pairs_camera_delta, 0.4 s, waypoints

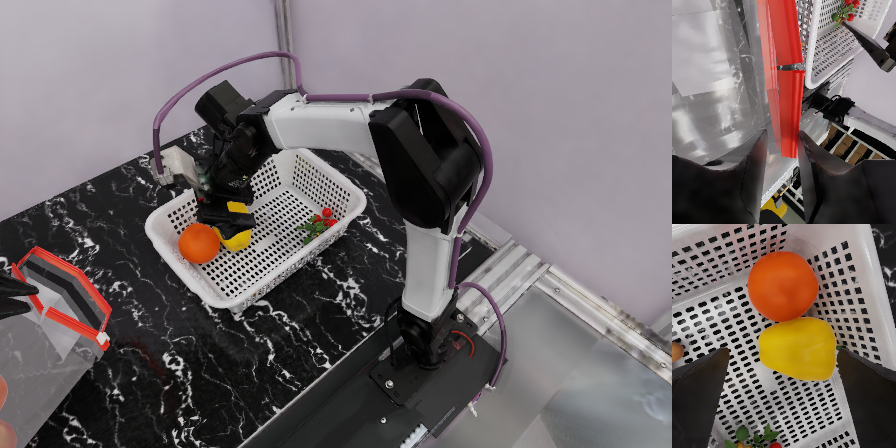R -208 -20 761, -64 55 54, -36 -83 42, 87. L -413 95 563, 53 2 85, 46 -85 -26, 25. Camera 698, 0 -64 -77

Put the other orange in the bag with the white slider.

R: position x=+10 y=+5 z=+8 rotation rx=+0.2 ry=+1.6 rz=-0.6 grip=+1 | L: position x=+0 y=+0 z=+0 rotation rx=+0.3 ry=+0.1 rz=-0.3 grip=-25
